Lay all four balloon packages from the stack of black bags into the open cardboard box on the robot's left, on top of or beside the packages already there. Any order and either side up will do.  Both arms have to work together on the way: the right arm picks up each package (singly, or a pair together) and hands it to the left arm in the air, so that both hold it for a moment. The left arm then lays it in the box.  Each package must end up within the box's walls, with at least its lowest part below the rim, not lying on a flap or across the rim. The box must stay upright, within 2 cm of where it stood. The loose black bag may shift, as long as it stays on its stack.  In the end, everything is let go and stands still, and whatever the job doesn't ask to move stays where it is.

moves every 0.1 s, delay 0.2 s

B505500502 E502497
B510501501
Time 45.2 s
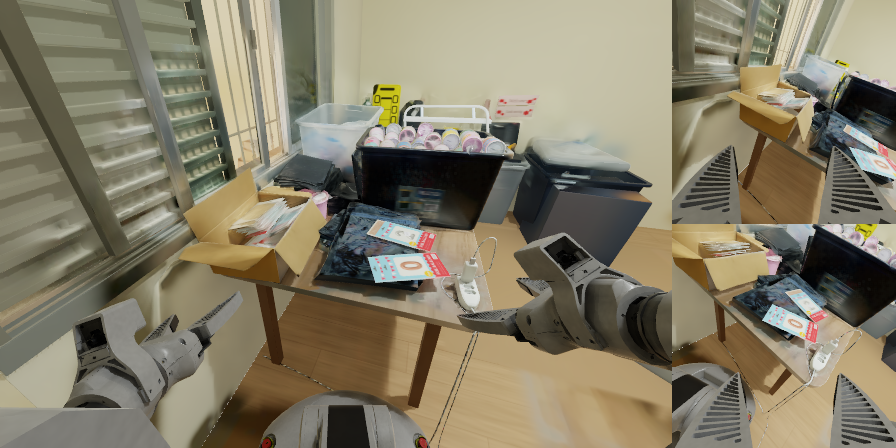C530 R571594336496566575588467534119e630557225 L441599339499536593594469513119e391540198 E500530

B515502501
B519502501
B521502500
B521503500
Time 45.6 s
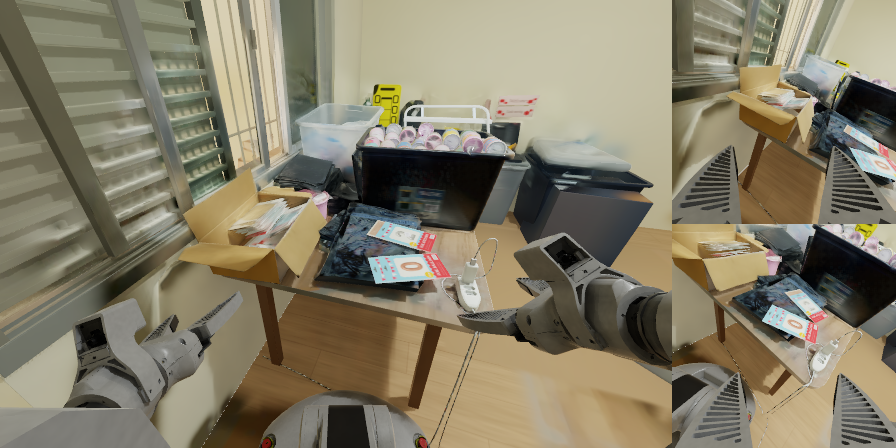C530 R571594337496566575588467534119e630557226 L441599340499536593594469513119e391540199 E500530

B521503500
B521504500
B522504500
B522504500
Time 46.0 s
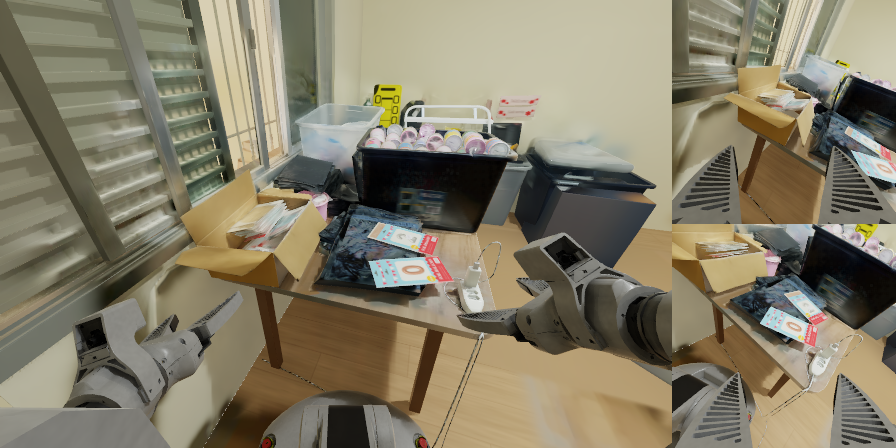C531 R568595336496566575588467534119e627557225 L439600340499536593594469512119e388541198 E500530

B522504500
B522504500
B522504500
B522504500
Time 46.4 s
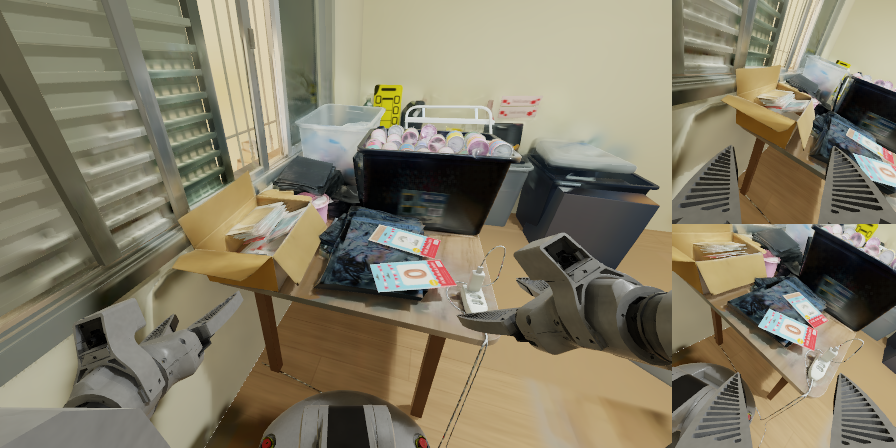C530 R568592338497566575588467533119e626555226 L439597342500536593594469512119e387538201 E500530

B522504500
B521504500
B521504500
B521504500
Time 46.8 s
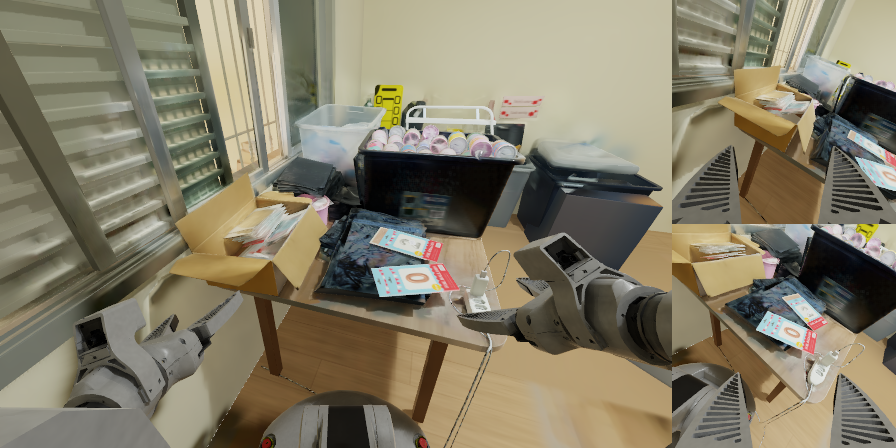C531 R570592338496566575588467534119e629555227 L440598341499536593594469513119e390539199 E500530

B521504500
B522504500
B522504500
B522504500
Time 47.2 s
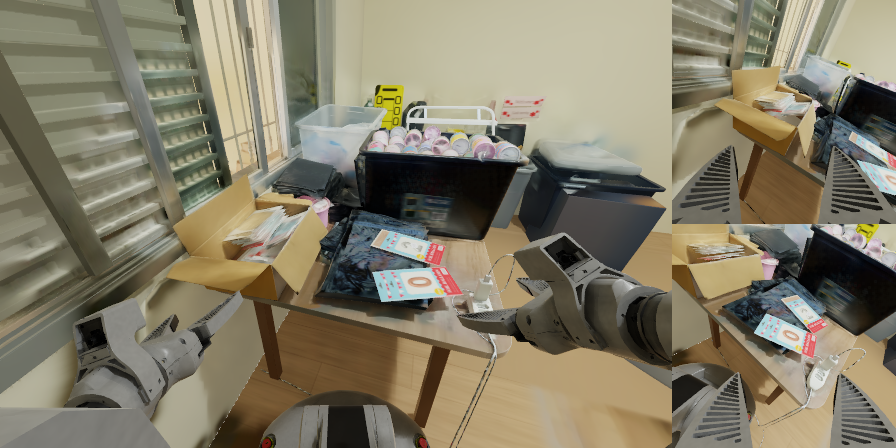C531 R568590335496566575588467534119e627553224 L438596337499536593594469513119e388536196 E500530

B522504500
B522504500
B522504500
B522504500
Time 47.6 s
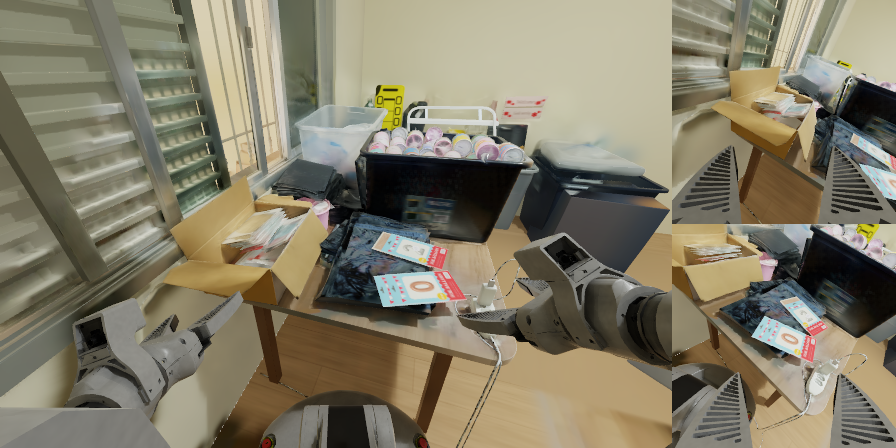C530 R568591339495566575587467535119e629553229 L438596341498536593594469514119e390537199 E500530

B522504500
B521504500
B521504500
B521504500
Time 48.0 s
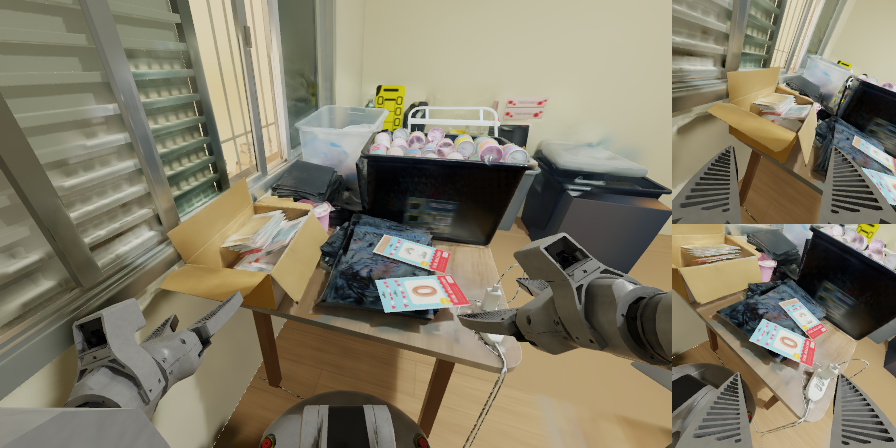C530 R572591335496566575588467534119e631554223 L442597338499536593594469512119e391537197 E500530

B521504500
B522504500
B522504500
B522504500
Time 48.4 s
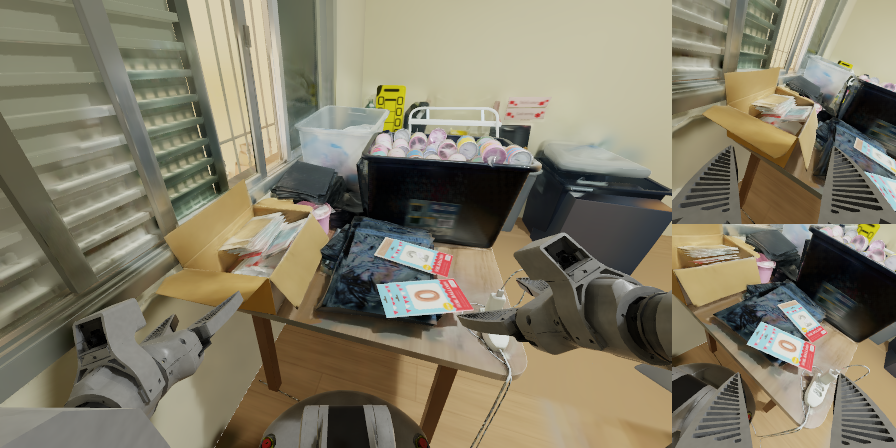C530 R566597338497566575588467533119e623560226 L436602343500536593594469511119e383543203 E500530

B522504500
B522504500
B522504500
B522504500
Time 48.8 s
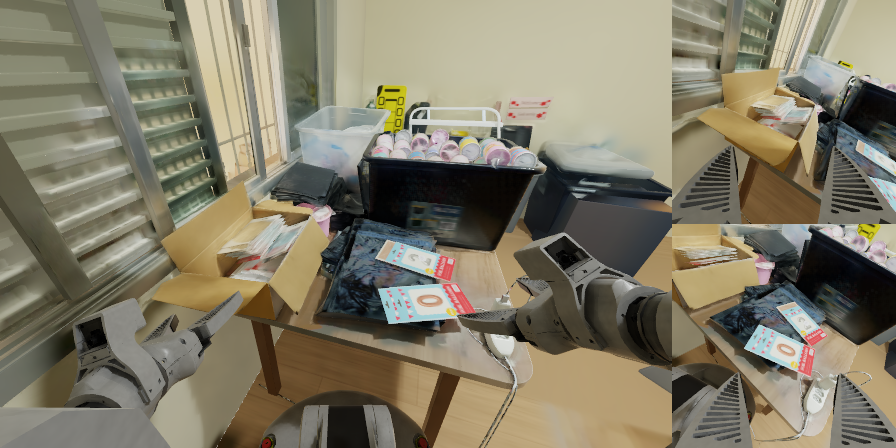C531 R571595334495566575588467535119e631558224 L441601336498536593594469514119e392541195 E500530

B522504500
B521504500
B521504500
B521504500
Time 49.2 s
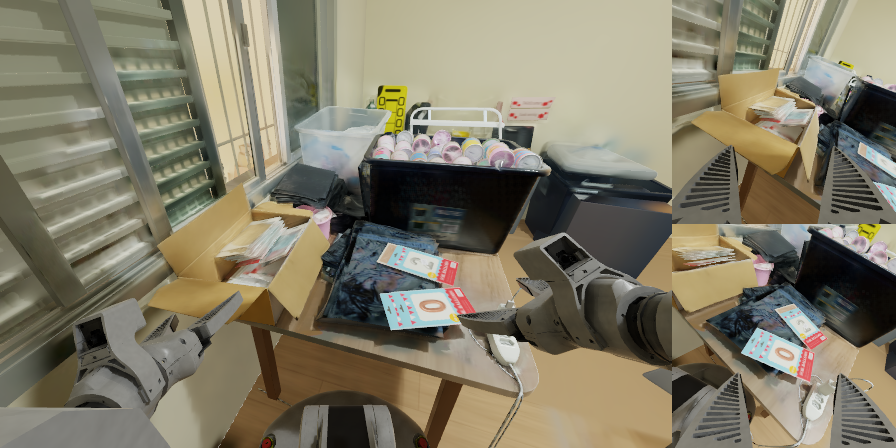C530 R569593338496566575588467534119e628556226 L439598341499536593594469512119e388539200 E500530

B521504500
B522504500
B522504500
B522504500
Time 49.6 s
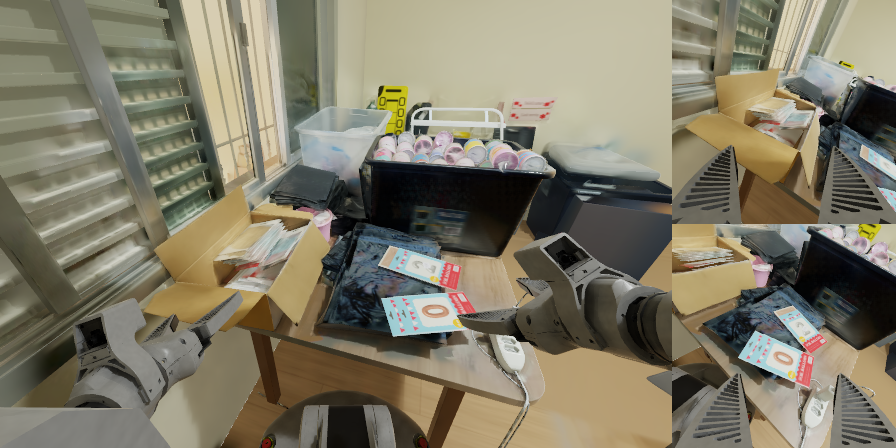C531 R573592341496566575588467534119e632555230 L443598344499536593594469512119e392539203 E500530

B522504500
B522504500
B522504500
B521504500
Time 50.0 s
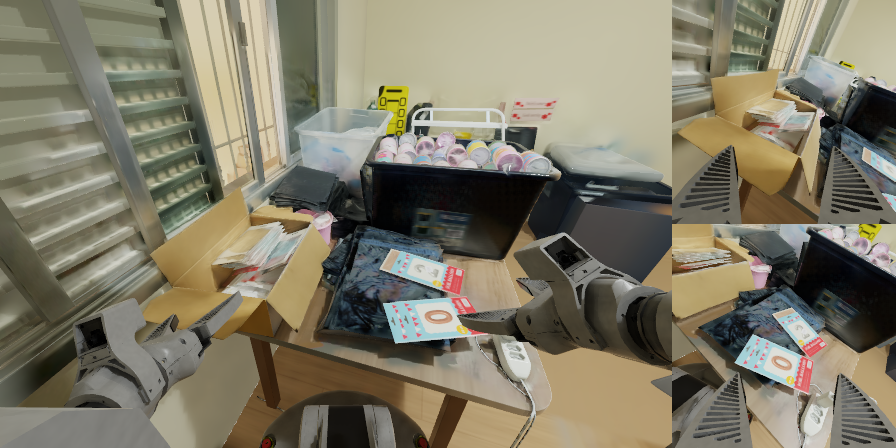C530 R567593337496566575588467534119e625556226 L437599341499536593594469512119e386540200 E500530

B517504500
B512503500
B507503500
hold
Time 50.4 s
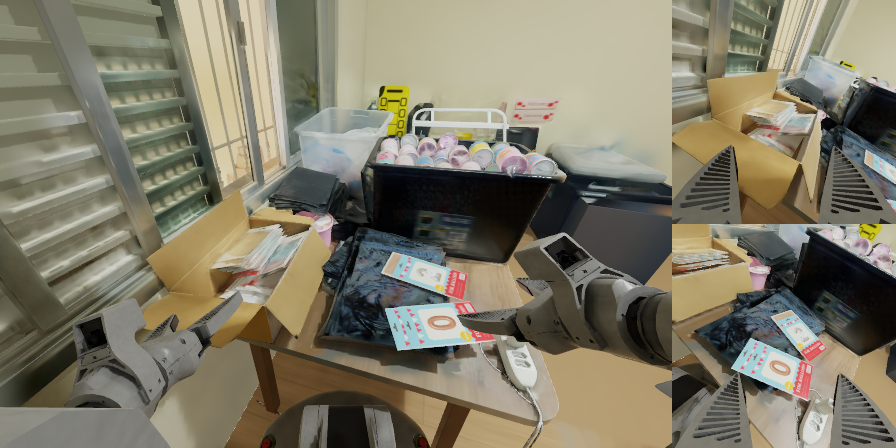C530 R570590340497566575588467534119e629553228 L441596344500536593594469512119e389537203 E500530

hold
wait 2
R502505500502499496500 L505498503500500496495
R504511500503499492500 L509497505499500492495
R503514497503498491500e500492490 L512494507500501491500
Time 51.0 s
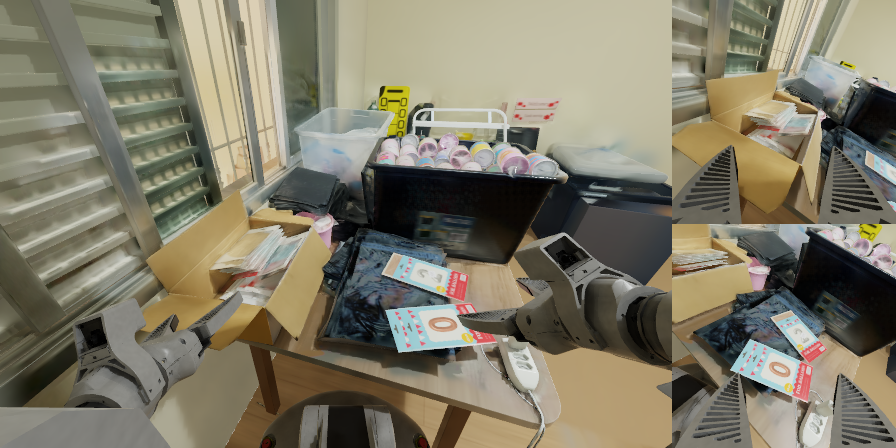C530 R571591340498565576587464533119e629553227 L441596344500536593594467513116e389537203 E500530

R503514497503497491492e501488488 L513492508500501491494e505510495
R500519492502497491492 L513492508500500490494e507512495
R501518494502498491500 L511491508501500490500
R501512496502498492500 L510493507501501492500
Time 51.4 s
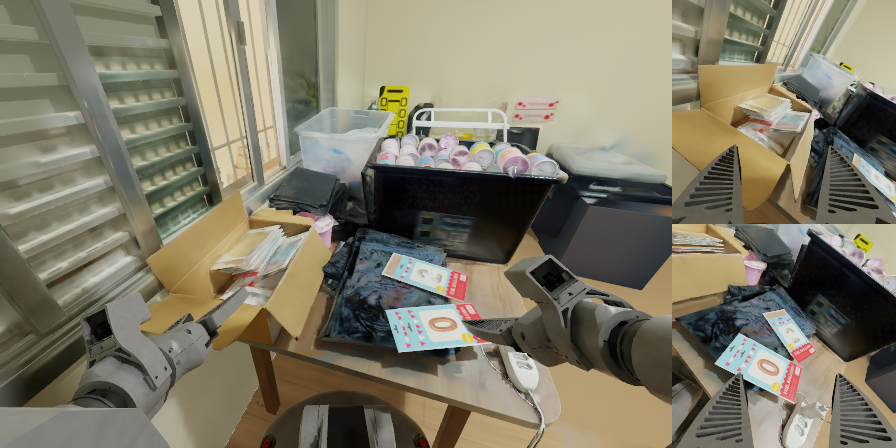C530 R574596340505561579581451533111e628552224 L446595346505538593588455513107e390540203 E500530

R501511498503498492496 L509493507500500492494
R502513498503498491500e504490502 L510493508500500491494
R502515498503498491500e504492504 L512491509500500490500
R503513498503498492500 L510492507501500492500e503510501
